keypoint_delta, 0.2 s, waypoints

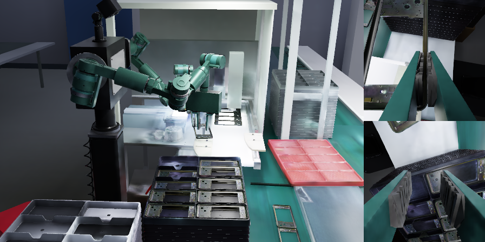R 93 610 1598, 0 100 -1, 93 0 -37, 30. L 61 670 1794, 5 77 -63, -100 1 -7, 5. Camera 961, 0 34 94, 100 0 0

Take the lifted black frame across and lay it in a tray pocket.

R495497527494500498506500504 L494481452475499502465499494
